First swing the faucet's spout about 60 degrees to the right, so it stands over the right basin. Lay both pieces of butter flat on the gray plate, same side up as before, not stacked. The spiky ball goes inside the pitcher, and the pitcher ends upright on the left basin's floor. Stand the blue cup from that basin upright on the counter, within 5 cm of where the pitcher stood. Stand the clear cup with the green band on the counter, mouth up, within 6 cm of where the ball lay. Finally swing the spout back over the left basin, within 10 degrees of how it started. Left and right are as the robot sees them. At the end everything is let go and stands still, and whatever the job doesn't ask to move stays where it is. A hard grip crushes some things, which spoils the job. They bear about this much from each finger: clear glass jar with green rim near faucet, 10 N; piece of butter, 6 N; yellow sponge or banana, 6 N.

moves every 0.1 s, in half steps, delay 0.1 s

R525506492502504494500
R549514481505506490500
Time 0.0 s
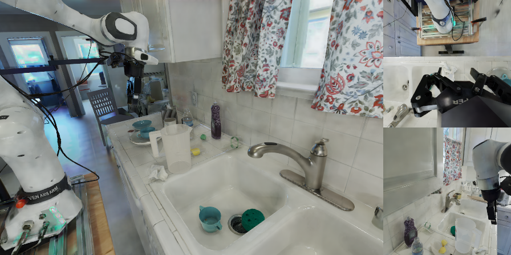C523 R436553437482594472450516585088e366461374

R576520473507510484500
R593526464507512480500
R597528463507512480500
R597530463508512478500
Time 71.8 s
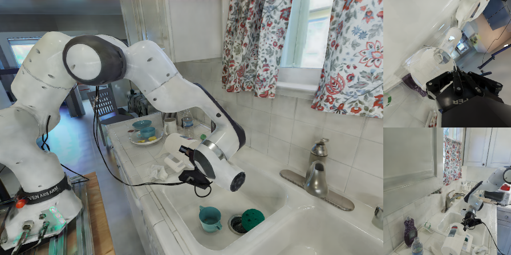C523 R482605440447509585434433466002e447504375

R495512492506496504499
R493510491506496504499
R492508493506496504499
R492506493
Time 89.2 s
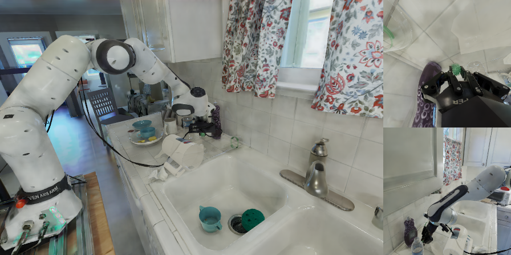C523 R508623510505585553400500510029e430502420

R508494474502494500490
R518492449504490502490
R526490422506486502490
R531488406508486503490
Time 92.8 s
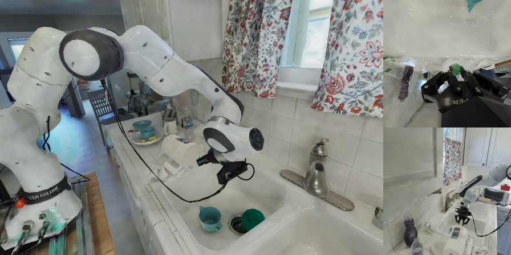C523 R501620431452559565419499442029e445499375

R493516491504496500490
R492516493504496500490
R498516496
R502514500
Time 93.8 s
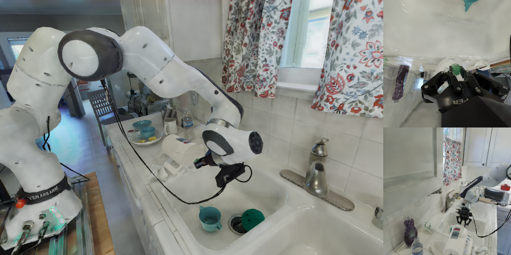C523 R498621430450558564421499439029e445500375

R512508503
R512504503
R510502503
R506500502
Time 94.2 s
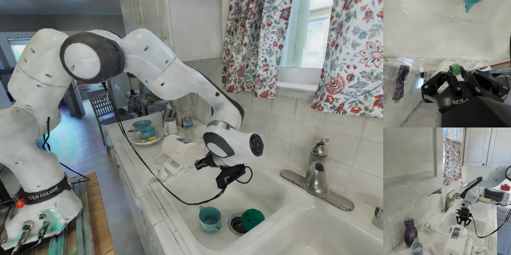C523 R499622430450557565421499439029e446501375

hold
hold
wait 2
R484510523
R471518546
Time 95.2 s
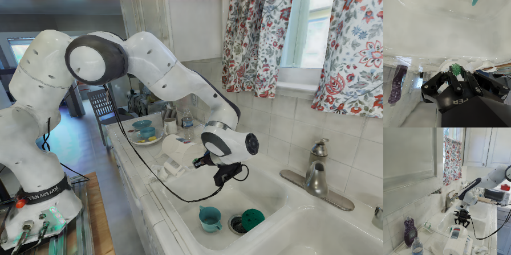C523 R495624437449557565422500438029e446502377

R470514534
R472512528
R476508522
R479506519e492486499
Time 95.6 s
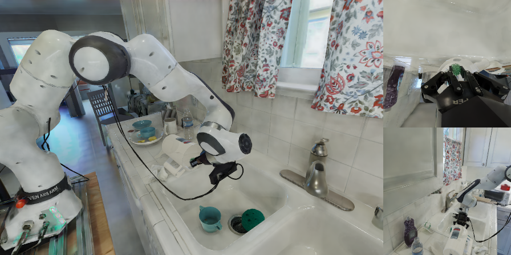C523 R492626442449557565422500438029e446502378

R479506517e492486497
R479504515
R479504511
R479506511
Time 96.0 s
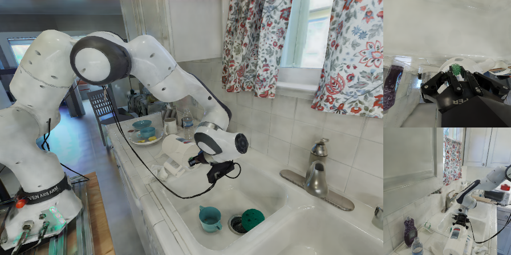C523 R490627445449557565422501438029e446502379

R481504507
R486502503
R488500499
R492498497498506500490
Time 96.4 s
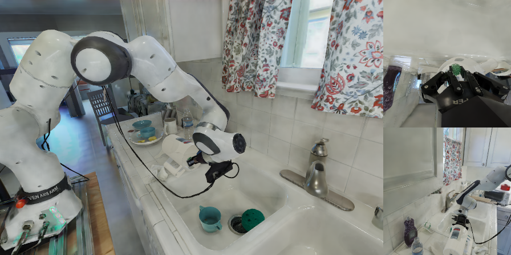C523 R489628446449557565422500438029e446502379

R492498497498506500490
R492498497
R490496497
R492494499
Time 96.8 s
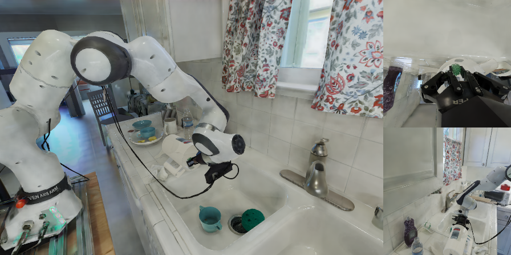C523 R489629446450557565420500439029e446501379

R494492500
R498492500
R500494500
hold
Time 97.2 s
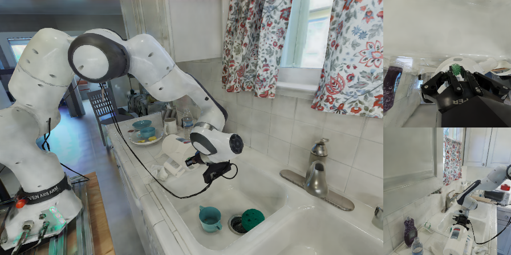C523 R488628446451557565420500440029e445500378

hold
hold
R500504500
hold
hold
hold
R502504500
R502504500
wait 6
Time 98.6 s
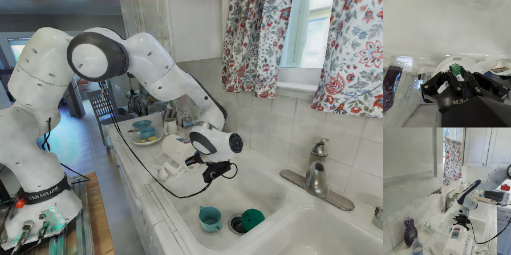C523 R488628446451558565420500440029e445499378

hold
R504500500
R504498500
R504498500500500500514
R504498500500500500512
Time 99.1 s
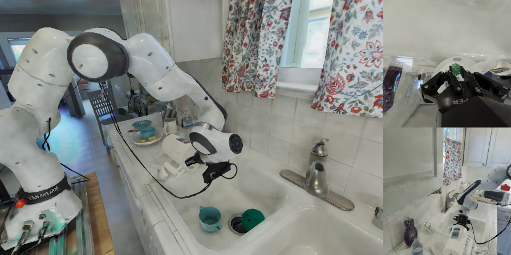C523 R488628446451557565420500440029e445500378

R504500500500500500512
R502500500500500500505
hold
hold
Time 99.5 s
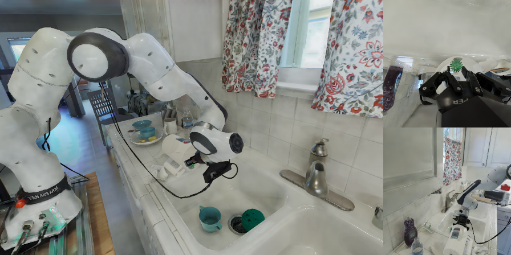C523 R488628446451558566420500440041e445500378

hold
hold
hold
hold
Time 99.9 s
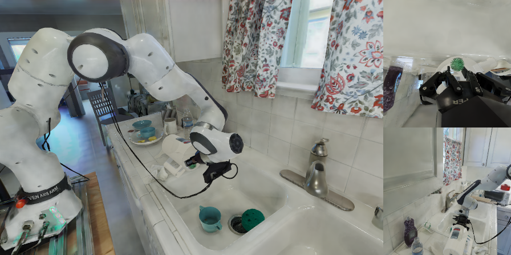C523 R488628446451558566420500440041e445500378

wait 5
R515492481
R531484462
R544474441
R547464425500498504500
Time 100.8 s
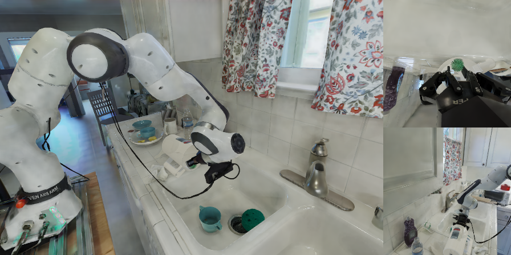C523 R492627443453558566419501441041e445500377

R546462421500496506500
R518446437491498519500
R491432455484500533500
R472434474475502542500
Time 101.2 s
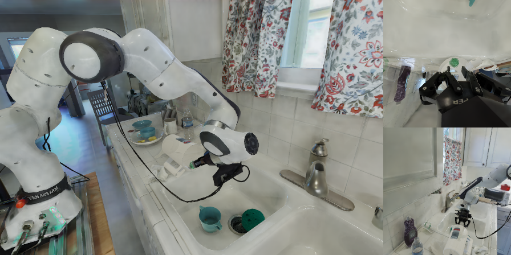C523 R498620433450556566418494443041e445500374

R465438486473502546500
R465446488469502546500
R469452488469500548500
R471458486469500548500
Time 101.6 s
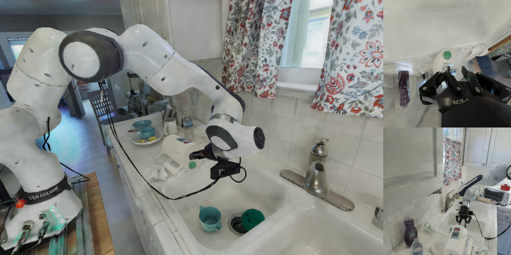C523 R494613432441552562420472447041e445500375

R475464486469502548500
R481474487473502542500
R485482487475500536500
R489490487482498525500
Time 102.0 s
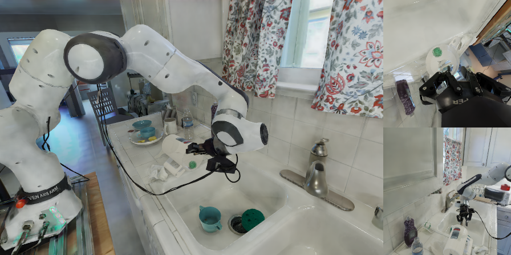C523 R490606432431544557429446455041e446502376

R493496489489496515500
R495498490493496508500
R495498490496496506500
R495498490496494504500
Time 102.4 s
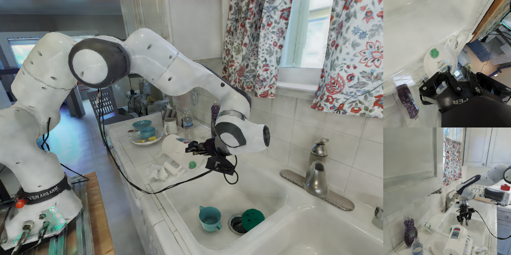C523 R490606431429542556431441457041e447504377

R495498490496494504500
R497498492
R498500496
hold
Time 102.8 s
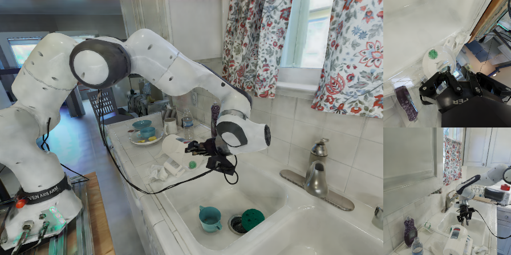C523 R490606430427542554433440457041e448505377

hold
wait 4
R485506511498502502500
R471512520496502506500
R460518527496502506500
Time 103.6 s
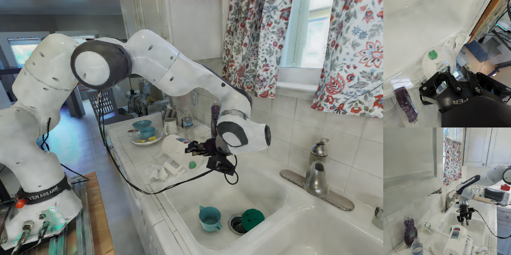C523 R489606430427542553434439457041e448505377

R454520531496502506500
R458520529
R466518526
R474516522498506498500
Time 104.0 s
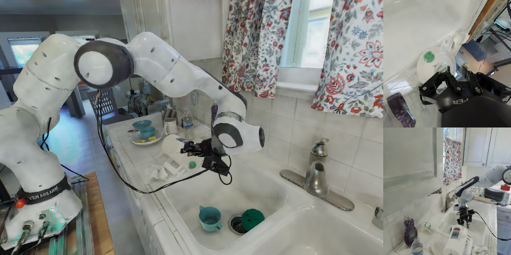C523 R483609434423540551438435457041e448505379

R479512521498508498500
R481510521498508498500
R481508521498508496500
R480508523500508496500
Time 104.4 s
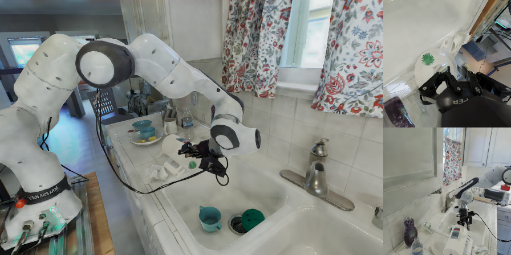C523 R481611435423539550438434457041e448505380

R483504521500508496500
R485500519500508496500
R489498515500508494500
R493496514500508494500
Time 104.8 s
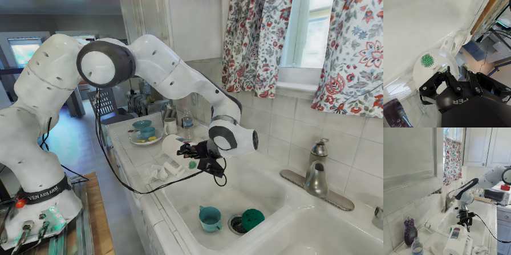C523 R480612436423539550439434457041e447505381

R493496512500508494500
R493494512500508494500
R489494509500506496500
R486496505
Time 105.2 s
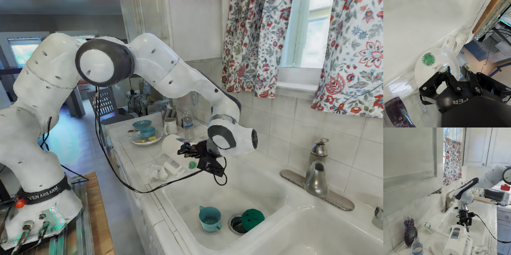C523 R481611438425541552436435459041e447503381

R486500501
R490504497
R494506498
R500506498
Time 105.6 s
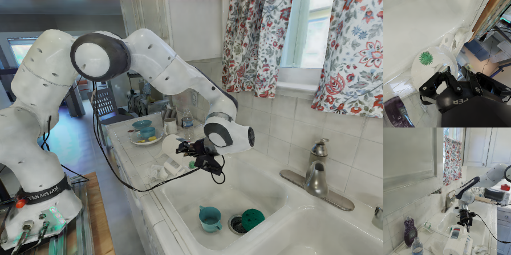C523 R479611438426542552435435460041e445501381

R504504500
R504502500
R504502502
R504502502
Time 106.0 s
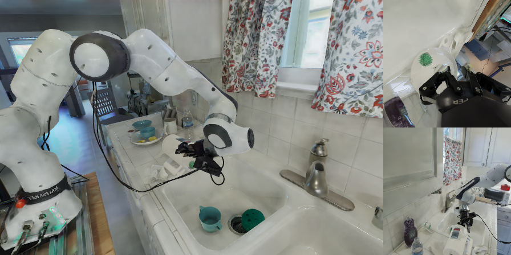C523 R478611437426541553436435460041e445501380

R504502502
R504502500
R506504500
R506504500
R506504500
R504502500
hold
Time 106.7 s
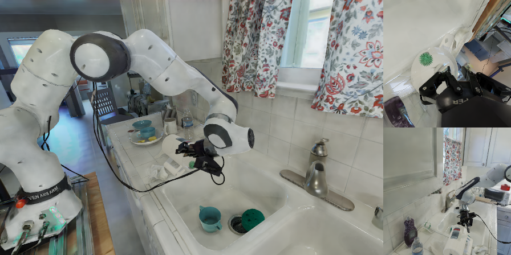C523 R479611438426541553435435459041e446501380

hold
hold
hold
hold
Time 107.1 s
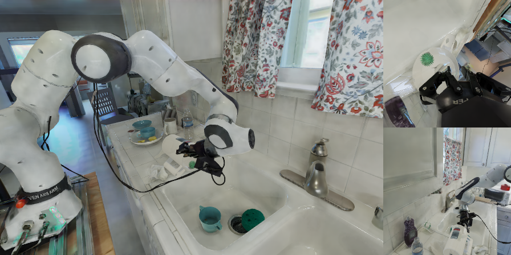C523 R479611438426541553435436459041e446502380

hold
R498498500500500502460
R498498500500500502460
R498498500500500502462
R498498500500500502473
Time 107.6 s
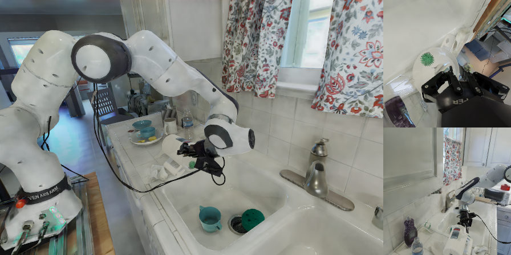C523 R479611438426541553435435459017e446502380

R498498500500500500483
R502504500498500498493
R502504500
R502504500
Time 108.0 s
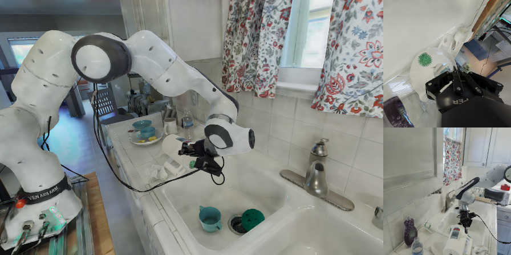C523 R478610438425540552436435458004e446502381

R502504500
R502504500
R502504500
R502504500
R502504500
R500484502492500493497
R498462504487500489497
R494440506481500485497
R484422505477500484497
R476430498481498489497
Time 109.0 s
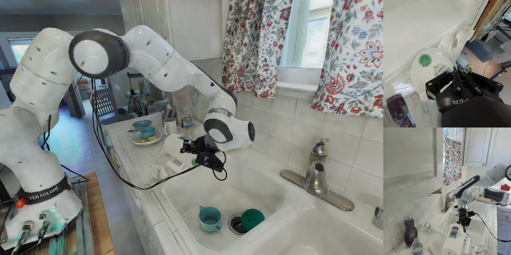C523 R481608440428547551433437462004e444498382

R470448492486498495497
R469468486492498499497
R471486482
R473492482
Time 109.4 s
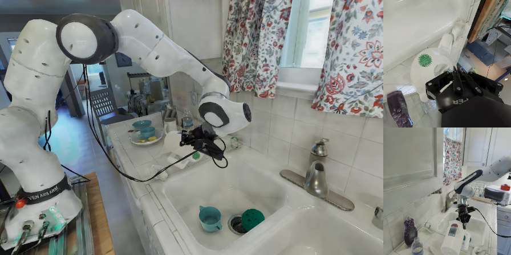C523 R481601441430554547429438466004e438491383

R477492486
R481488491
R486484495
R492484497
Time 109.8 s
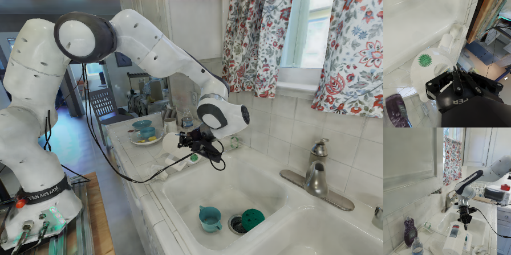C523 R478602439429553547430436467004e437490383

R496488498
R498494498
hold
hold
